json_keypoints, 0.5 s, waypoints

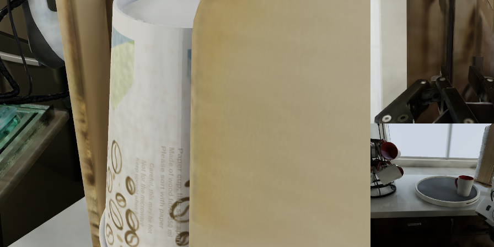R 365 61 -69, 34 -48 -81, -73 41 -55, 30. Camera 600 -618 483, -17 83 -53, 98 20 0
{"arm": {"points": [323.9, 118.2, 28.2, 383.2, 51.0, -55.3, 346.6, 71.2, -82.7]}}

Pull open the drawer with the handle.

{"arm": {"points": [342.5, 95.7, -17.8, 401.4, 28.1, -101.3, 365.0, 48.4, -128.6]}}
